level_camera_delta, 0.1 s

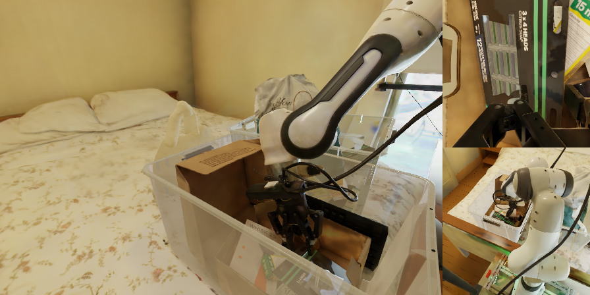R 189 445 381, 18 86 -47, -72 44 54, 47. Camera 449, -1 41 91, 100 2 0

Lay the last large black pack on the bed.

R500509500501499503499
